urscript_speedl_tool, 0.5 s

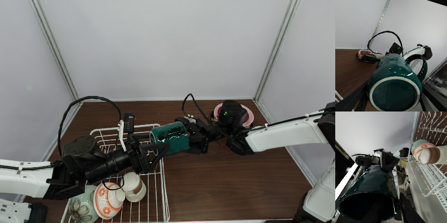R 27 401 335, -91 -2 -42, 2 100 -9, 31. L -27 368 314, 89 -7 44, 36 -50 -79, 84. Camera 657, -1 63 77, 100 1 0

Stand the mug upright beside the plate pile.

speedl(in_tool([0.000, 0.004, 0.000, -0.01, 0.00, -0.01]), a=5) # right
rq_move(255) # right
speedl(in_tool([0.002, -0.001, 0.001, 0.00, 0.01, -0.01]), a=5) # left
rq_move(138) # left
